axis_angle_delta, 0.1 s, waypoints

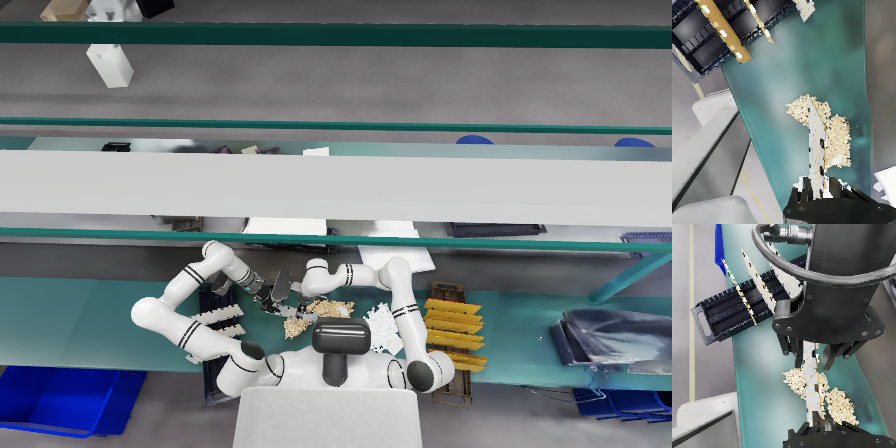R 227 134 251, 4 25 -97, 99 -17 -1, 7. L 231 206 277, -11 -40 -91, 97 -26 0, 27. Camera -167 -16 1355, 56 3 -82, 4 -100 -1

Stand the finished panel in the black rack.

right position: 0.1 -0.1 0.0; rotation: 0.20 0.16 0.97 0.1; gripper: 0.0
left position: 0.1 -0.4 0.2; rotation: -0.52 -0.02 0.85 1.1; gripper: 2.8
